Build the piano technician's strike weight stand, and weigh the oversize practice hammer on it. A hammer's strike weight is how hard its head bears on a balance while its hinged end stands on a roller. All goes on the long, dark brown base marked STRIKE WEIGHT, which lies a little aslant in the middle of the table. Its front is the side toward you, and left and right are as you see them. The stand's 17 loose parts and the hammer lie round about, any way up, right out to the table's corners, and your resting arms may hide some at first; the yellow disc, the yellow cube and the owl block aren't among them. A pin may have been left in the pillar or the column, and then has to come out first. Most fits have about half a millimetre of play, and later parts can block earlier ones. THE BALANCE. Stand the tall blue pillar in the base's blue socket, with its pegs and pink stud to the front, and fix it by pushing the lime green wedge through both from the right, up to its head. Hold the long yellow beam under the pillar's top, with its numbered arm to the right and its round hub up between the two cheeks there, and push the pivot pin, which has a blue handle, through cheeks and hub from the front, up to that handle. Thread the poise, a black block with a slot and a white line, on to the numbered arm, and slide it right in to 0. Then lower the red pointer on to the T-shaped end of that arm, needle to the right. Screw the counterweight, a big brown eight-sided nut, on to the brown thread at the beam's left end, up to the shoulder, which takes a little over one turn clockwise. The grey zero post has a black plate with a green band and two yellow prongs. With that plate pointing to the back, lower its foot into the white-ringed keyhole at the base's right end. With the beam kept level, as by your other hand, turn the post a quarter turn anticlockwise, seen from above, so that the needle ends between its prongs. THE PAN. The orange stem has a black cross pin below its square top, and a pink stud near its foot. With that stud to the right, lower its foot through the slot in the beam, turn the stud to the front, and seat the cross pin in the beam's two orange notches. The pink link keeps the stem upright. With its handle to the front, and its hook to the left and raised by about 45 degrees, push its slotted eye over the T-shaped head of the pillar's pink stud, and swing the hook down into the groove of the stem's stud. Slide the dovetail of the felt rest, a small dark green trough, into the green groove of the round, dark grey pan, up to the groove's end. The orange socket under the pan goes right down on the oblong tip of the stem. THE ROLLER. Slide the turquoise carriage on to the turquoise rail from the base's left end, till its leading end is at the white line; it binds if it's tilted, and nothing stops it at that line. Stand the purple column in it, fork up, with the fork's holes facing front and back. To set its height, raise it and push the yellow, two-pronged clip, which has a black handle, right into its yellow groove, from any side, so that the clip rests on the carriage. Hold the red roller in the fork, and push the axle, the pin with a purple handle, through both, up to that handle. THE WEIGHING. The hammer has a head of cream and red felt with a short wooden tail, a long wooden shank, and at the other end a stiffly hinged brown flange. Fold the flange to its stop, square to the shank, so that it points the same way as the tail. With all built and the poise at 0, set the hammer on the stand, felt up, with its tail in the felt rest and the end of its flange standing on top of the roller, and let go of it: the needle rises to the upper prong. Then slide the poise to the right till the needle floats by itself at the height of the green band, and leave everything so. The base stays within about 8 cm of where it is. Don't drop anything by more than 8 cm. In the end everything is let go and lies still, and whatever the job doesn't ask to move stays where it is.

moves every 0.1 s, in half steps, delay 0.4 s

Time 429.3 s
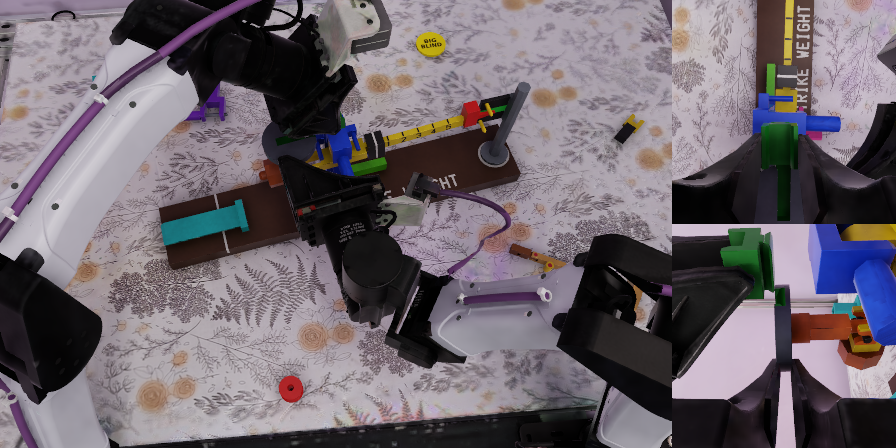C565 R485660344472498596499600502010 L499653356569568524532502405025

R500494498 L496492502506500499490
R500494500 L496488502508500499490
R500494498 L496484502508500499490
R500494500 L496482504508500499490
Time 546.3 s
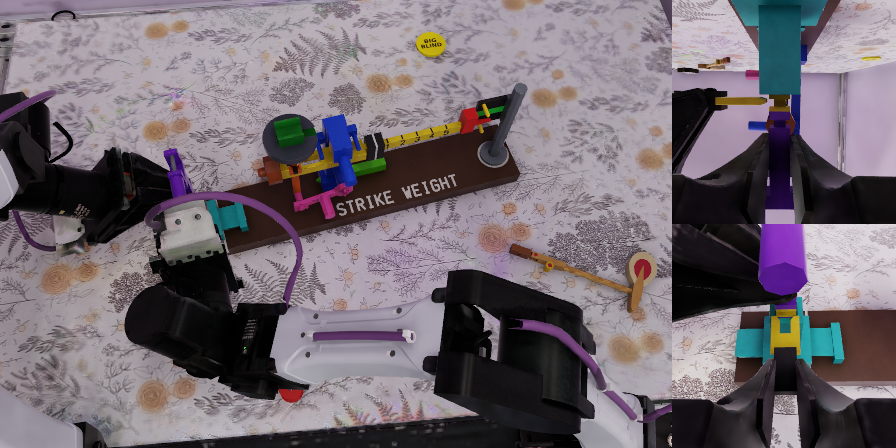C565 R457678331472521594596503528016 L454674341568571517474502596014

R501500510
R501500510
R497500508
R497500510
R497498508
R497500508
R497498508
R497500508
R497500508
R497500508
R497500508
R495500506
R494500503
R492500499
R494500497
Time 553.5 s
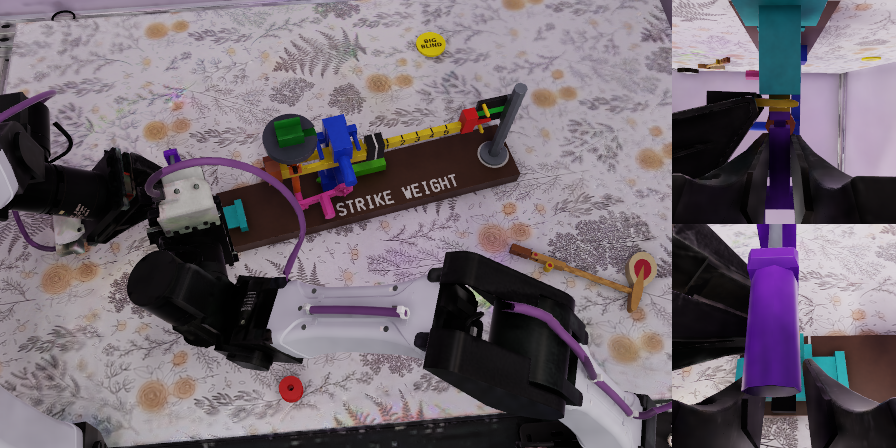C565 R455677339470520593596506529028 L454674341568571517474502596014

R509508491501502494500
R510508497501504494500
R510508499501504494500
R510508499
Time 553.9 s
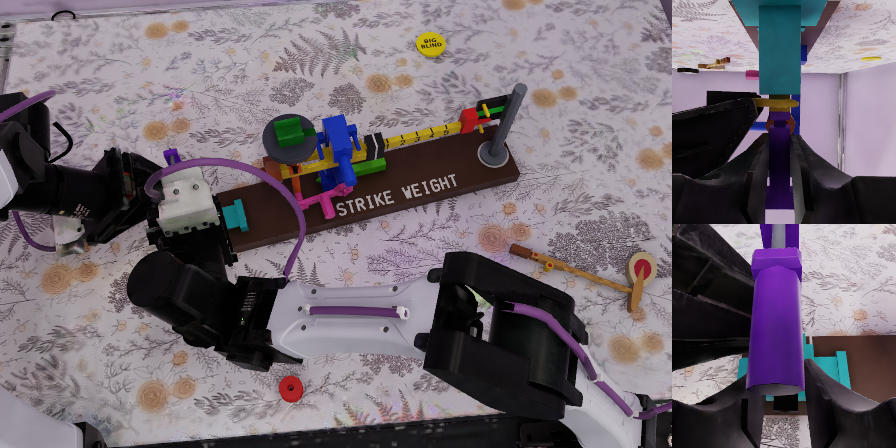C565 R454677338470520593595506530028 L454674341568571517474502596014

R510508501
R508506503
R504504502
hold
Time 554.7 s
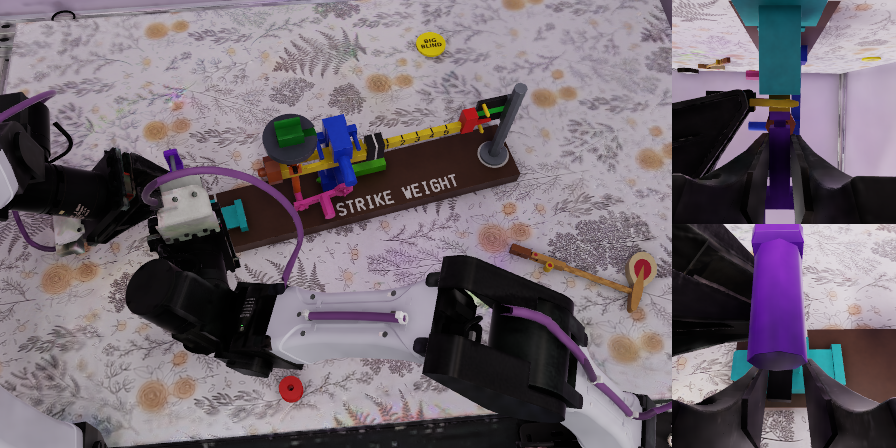C565 R456678337471520594596502529028 L454674341568571517474502596014

L498508500
L500508500
L500508500
L500508500
L500508500498502500514
L500508500498502500513
L500506500498502500512
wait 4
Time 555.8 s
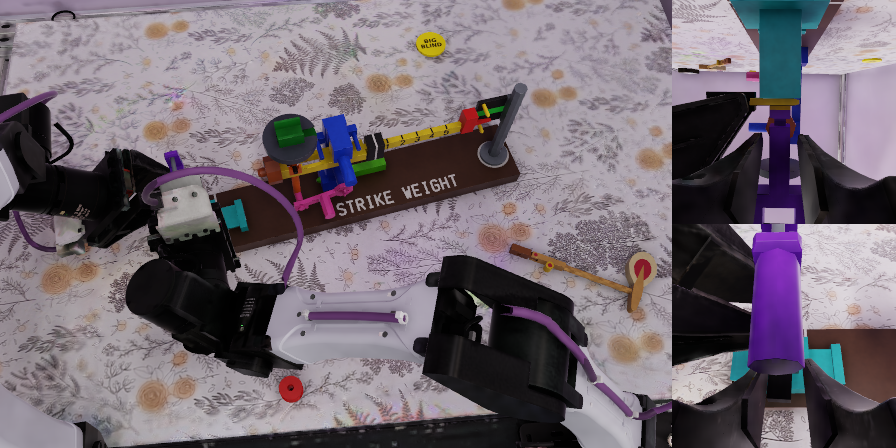C565 R456678337472520594596502529028 L454675340568571516474503596026

hold
hold
hold
L498496502
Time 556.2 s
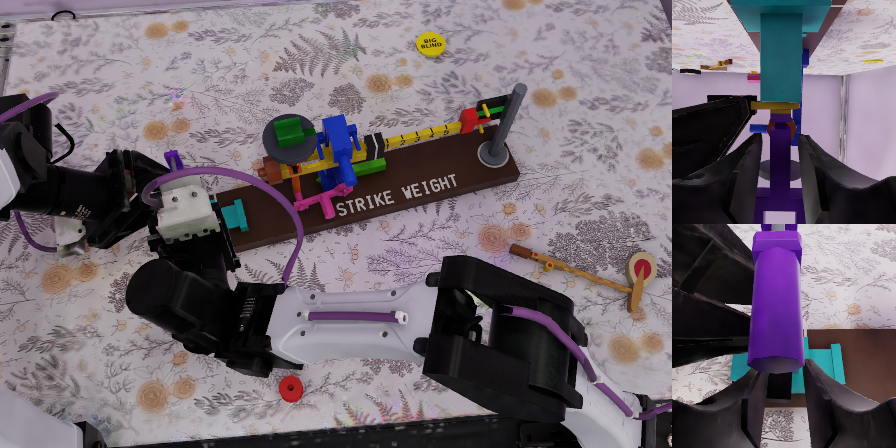C565 R456678337472520594596502529028 L454676340568571516475503597026

L498496502
L500498502
L500498504
L498498504
L500498502
R504494478 L480492496
R508490457500498502500 L461488489
R518484429 L441478483
R530480408 L434474474498500500500
R539444421 L447460463498500502500
R541408445 L462448453498500502500
R552372482498508504500 L482434434501506506500
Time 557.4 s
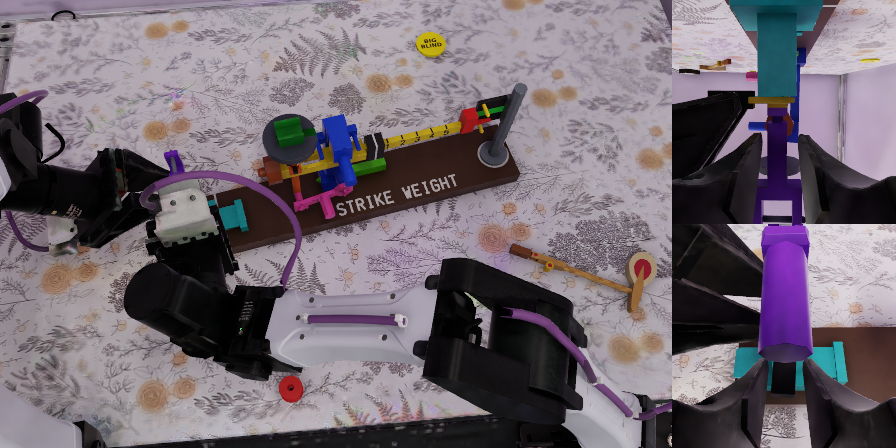C565 R455678335471520593596502529028 L450674340568572517473502596026

R560354507498510502500 L491418421505508512500
R570344526496508502500 L510406403510518519506
R581346537494508501500 L526408386510526523506
R601358557490506499500 L548424362510542527508
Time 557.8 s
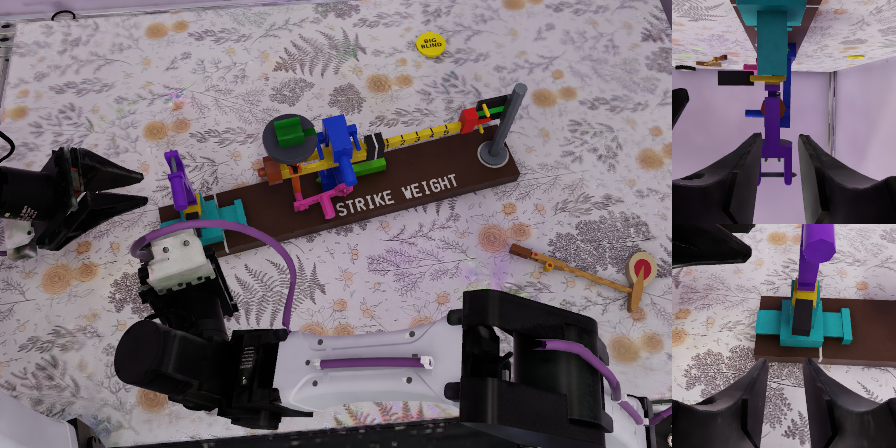C565 R456672321467521592594502533028 L440669338567572519471503596026

R609370568488504497500 L564440341507554531500
R620386575484498497500 L574466338519576540508
R628396579484496497500 L574484340532592547506
R636410578484492499500 L561508353540606548509
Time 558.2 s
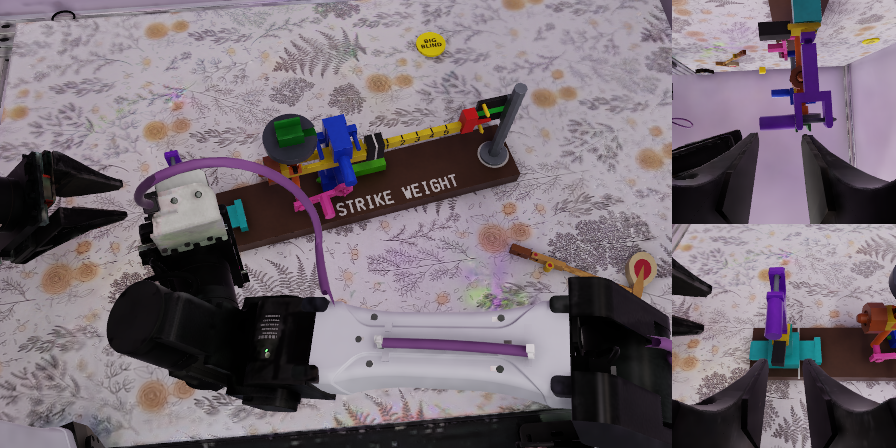C565 R464649324470520593595506530028 L440656326562576520477493597032

R638418574484488499500 L546526361542614546505
R643428565488484501500 L529542376534618543506
R644434555490482503500 L518554385528620543500
R649442541496478504500 L505560400523622540500
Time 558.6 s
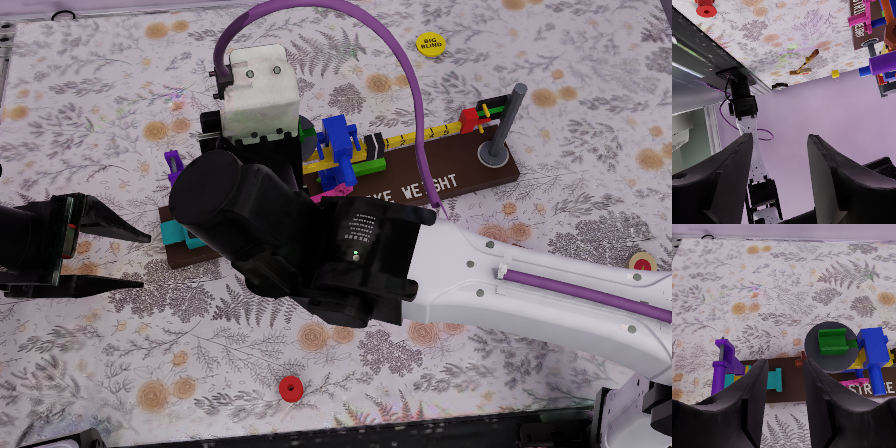C565 R482629338474524594597511524028 L452648304553584509517479596041

R650454529500476504500 L496562411521622540500
R652474509504474500500 L488564431517622540500
R649486495508472497500 L487564447514622541500
R641500470516470495500 L515580487521620538500
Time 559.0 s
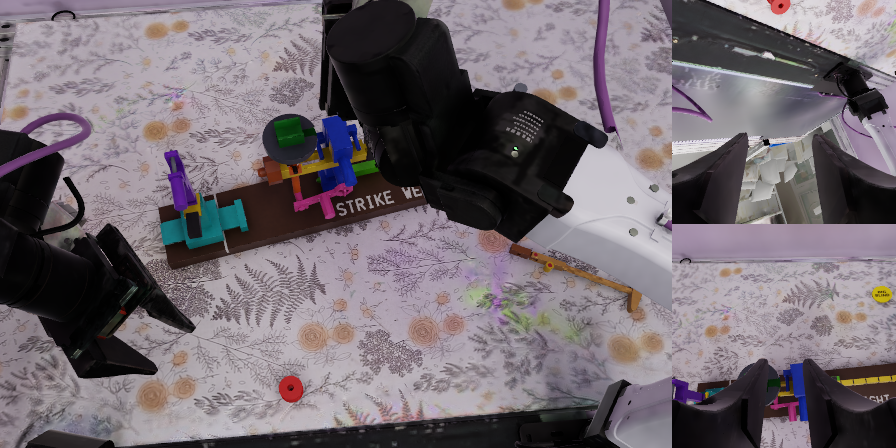C565 R506615352475526593596516522028 L460651283539592498573470562047

R637502454525470494500 L544596520527620534500
R612512431531470491500 L580618553532604523500
R591510422537470487500 L602630573535588513500
R553522424537470485500 L602636579532562505500
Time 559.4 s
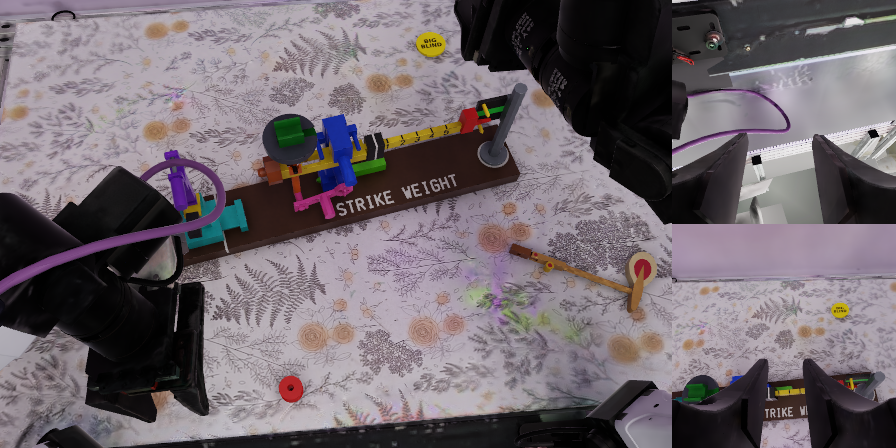C565 R537607357473522594595519523028 L460658271519597487598482502047

R530534436534470483500 L596632577530544499500
R504538458525472484500 L573620565524526496500
R494534473519476488500 L554608553521516494500
R485518489513480491500 L531586537514510495500
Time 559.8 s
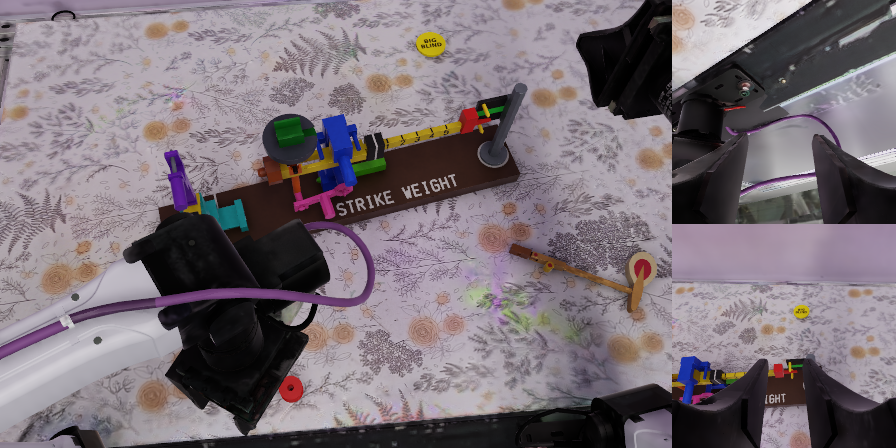C565 R562609347472512595596513526028 L471673275499600490586496450047

R484514499506484495500 L516570523512506495500
R486506503506488495500 L507546515510504497500
R490506505504490496500 L501530508508502499500
R492508505504492496500 L497520506506502501500
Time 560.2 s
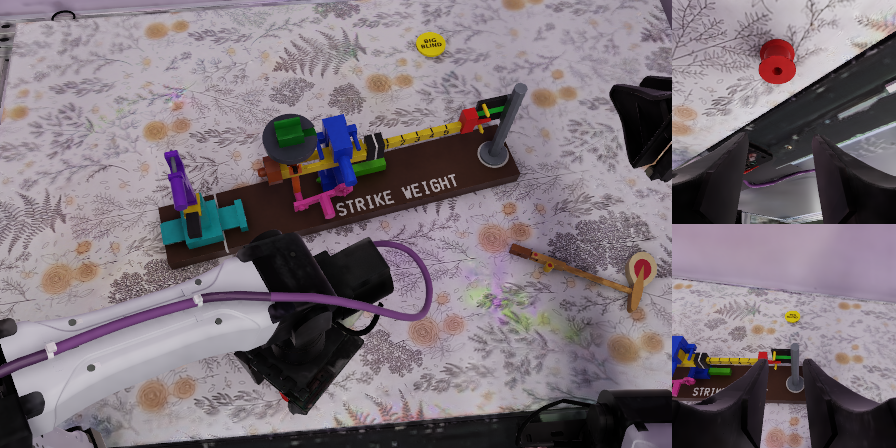C565 R567613338466502594594505534028 L481690283498600497579500438047

R492510505502492498500 L494518503
R494510505502494498500 L492518501
R496506504 L490518501
L492516501
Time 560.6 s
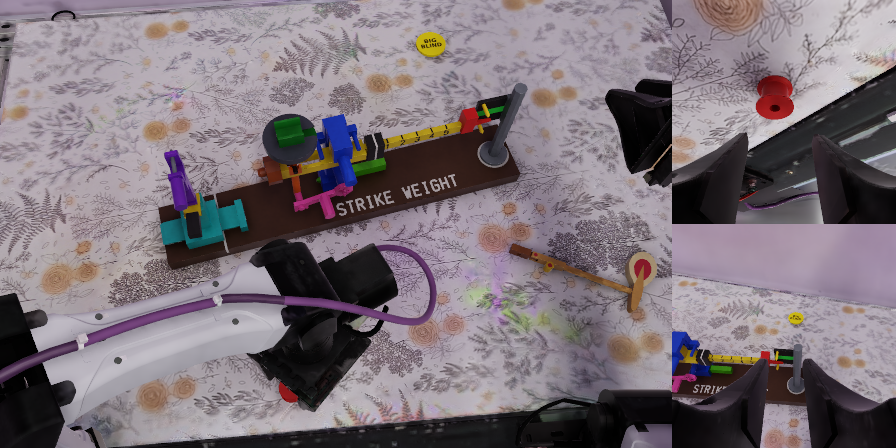C565 R566613338463501593593503537028 L484695285500600500578500437047

L494510499
L498504500
R502504500
R502504500
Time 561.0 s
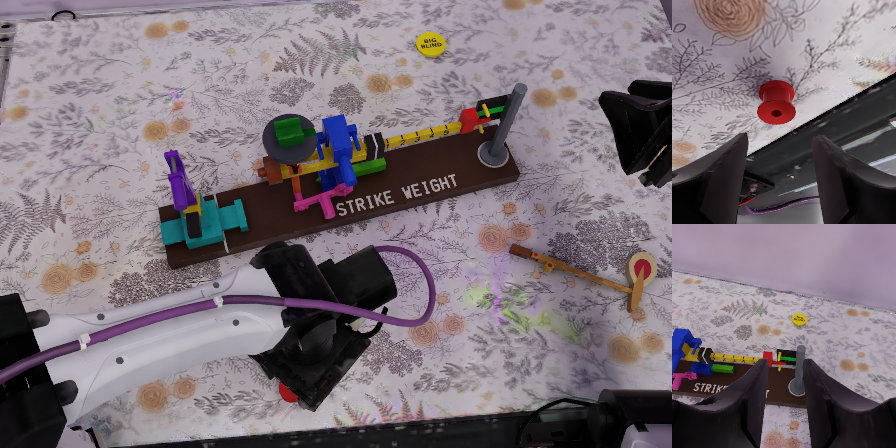C565 R565614338460500592592502540028 L483696285500600501578501437047

R502504500
hold
hold
L500512500
